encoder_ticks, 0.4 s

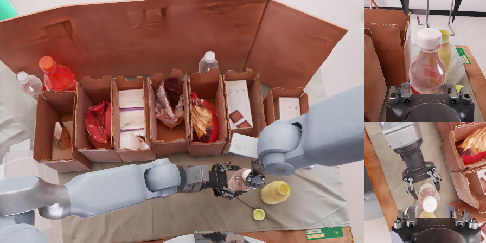R joints -125 -69 57 125 102 -30 14, 277 -130 254, 1 1 -100, 97 -25 0, 55. L joints 28 -57 60 -88 -28 4 12, 275 -136 112, 8 -82 -57, -100 -9 0, 63. Camera 119 50 1172, 31 1 -95, 2 -100 0
627,1266,2701,3466,3213,1704,2209,55,2365,1402,2736,1048,1726,2095,2188,63

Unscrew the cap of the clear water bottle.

623,1265,2698,3465,3216,1702,2208,56,2365,1403,2738,1051,1726,2091,2188,22
